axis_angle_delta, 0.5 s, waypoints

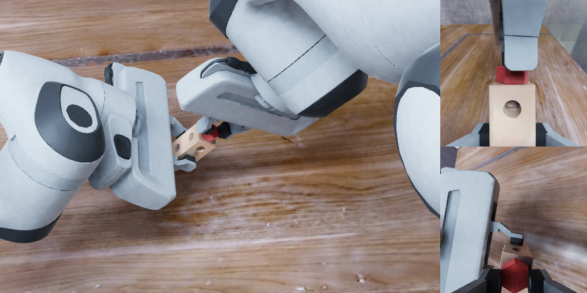R 508 -37 144, 0 65 -76, 15 -75 -64, 21. L 510 6 98, 0 -77 -64, -100 0 1, 29. Camera -19 16 893, 55 -6 -83, -11 -99 0

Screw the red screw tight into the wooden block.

right position: 0.1 0.1 -0.2; rotation: -0.03 0.65 -0.76 19.0; gripper: 1.6
left position: 0.0 0.0 0.0; gripper: 0.0
